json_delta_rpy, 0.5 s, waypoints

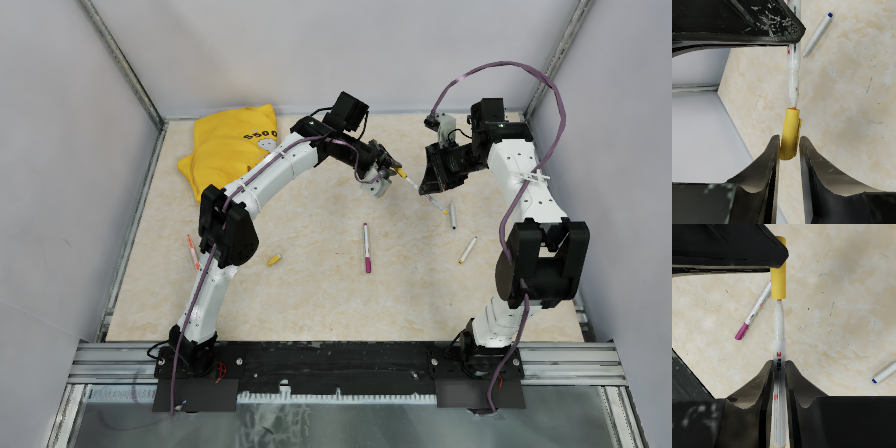R 342 -207 186, 28 64 -71, 58 -71 -41, 9. L 393 -144 189, -12 -83 -55, -45 54 -71, 14. Camera -186 -51 941, 50 5 -86, 1 -100 -5

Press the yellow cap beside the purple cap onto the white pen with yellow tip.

{"right": {"grip": 0.00}, "left": {"position": {"x": -11.8, "y": -9.7, "z": -1.2}, "rotation": {"roll": -0.6, "pitch": 0.9, "yaw": -1.2}, "grip": 0.00}}
